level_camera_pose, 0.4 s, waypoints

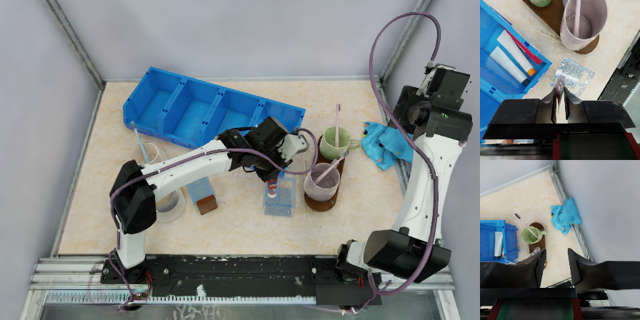R 406 652 468, 27 69 67, 92 1 -38, 49. L 79 816 412, 54 81 22, 40 -2 -92, 14. Camera 964, -2 87 49, 100 3 0
R602663367527569567592501462049 L520704353554581522540498408014

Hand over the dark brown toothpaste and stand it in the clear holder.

R602663367527569567592501462048 L520705353554581523540500408000
